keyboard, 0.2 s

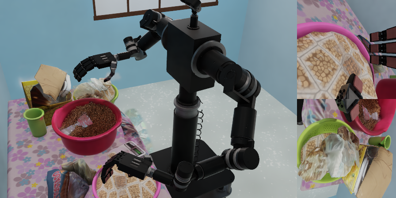R -332 1083 1819, -13 46 -88, -96 17 23, 117, tips -38 84 167, 68 210 227, 65 238 202, 63 257 170. L -126 1195 1075, -31 49 82, 93 -2 36, 74, tips -26 -97 159, -11 -174 182, -16 -197 158, -17 -214 128. Base. Camera 1367, 0 56 83, 100 0 0

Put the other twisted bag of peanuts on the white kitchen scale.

L> a1 f18 q2 x1
